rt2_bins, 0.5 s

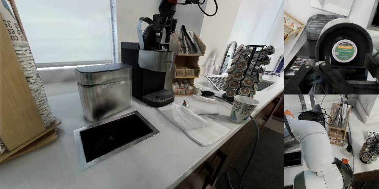R 704 64 338, 4 0 -100, -12 99 0, 62. Camera 270 487 329, 74 -53 -42, -57 -82 4

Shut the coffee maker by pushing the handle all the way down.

0 136 129 187 135 70 127 255
